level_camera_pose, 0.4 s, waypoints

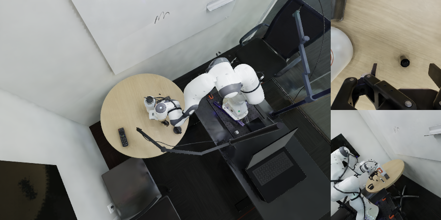R -35 1339 335, 0 100 1, 71 1 -70, 87. Camera 1384, 0 95 30, 100 0 0
R491835334500600501571501430087

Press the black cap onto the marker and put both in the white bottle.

R492834333500600500571500429087
